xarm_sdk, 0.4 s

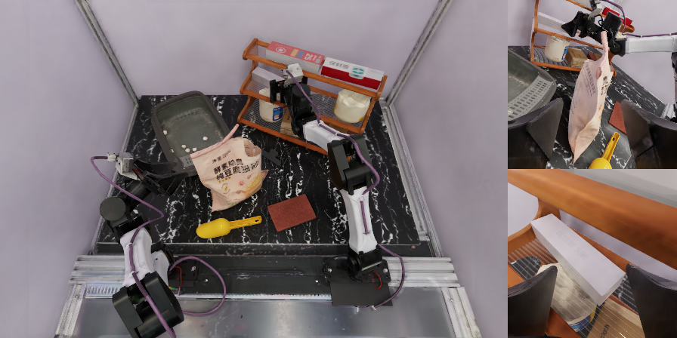R 646 -85 197, 97 24 1, 24 -97 8, 84. L 229 246 264, 73 -66 18, -66 -63 41, 74. Camera -174 4 948, 51 2 -86, 1 -100 -2
right.set_servo_cartesian([646.3, -84.5, 196.6, 84.7, -85.5, 109.4])
right.set_gripper_position(838)
left.set_servo_cartesian([229.5, 246.2, 264.2, 66.6, -63.6, 69.1])
left.set_gripper_position(745)

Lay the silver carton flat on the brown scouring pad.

right.set_servo_cartesian([651.0, -86.8, 187.2, 89.3, -85.5, 104.0])
right.set_gripper_position(842)
left.set_gripper_position(746)
